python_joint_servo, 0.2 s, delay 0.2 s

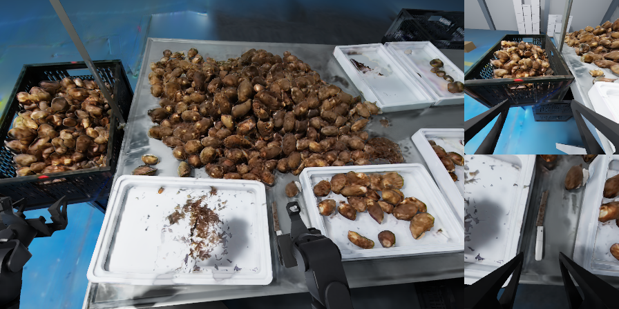R joints 14 45 -18 -117 -45 2 88, 297 -425 93, 35 -4 -94, 13 -99 9, 59. L joints -2 -4 2 113 6 1 -42, 445 230 94, 93 0 -36, 1 -100 3, 100. Camera 185 -206 714, 53 -11 -84, -8 -99 8
right.servo_j([0.238, 0.788, -0.322, -2.042, -0.784, 0.027, 1.537])
right.gripper.move(0.059)
left.servo_j([-0.027, -0.078, 0.036, 1.965, 0.104, 0.014, -0.737])
left.gripper.move(0.100)

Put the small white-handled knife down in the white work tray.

right.servo_j([0.217, 0.784, -0.306, -2.019, -0.784, 0.018, 1.529])
right.gripper.move(0.054)
left.servo_j([-0.031, -0.074, 0.032, 1.966, 0.099, 0.015, -0.734])
left.gripper.move(0.099)
